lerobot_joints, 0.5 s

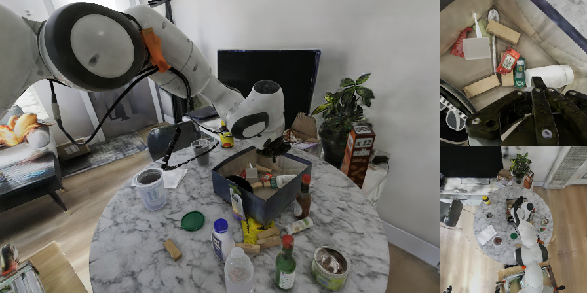R joints -5 50 -5 -83 31 155 114, 801 -116 150, 40 10 -91, 51 -85 14, 0. Camera 158 -406 587, 66 58 -47, 62 -78 -8
{"j1.pos": -4.7, "j2.pos": 49.8, "j3.pos": -5.1, "j4.pos": -83.3, "j5.pos": 31.1, "j6.pos": 154.8, "j7.pos": 113.9, "grip.pos": 0}

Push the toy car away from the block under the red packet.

{"j1.pos": -5.2, "j2.pos": 61.5, "j3.pos": -4.7, "j4.pos": -72.0, "j5.pos": 31.9, "j6.pos": 155.5, "j7.pos": 116.4, "grip.pos": 0}
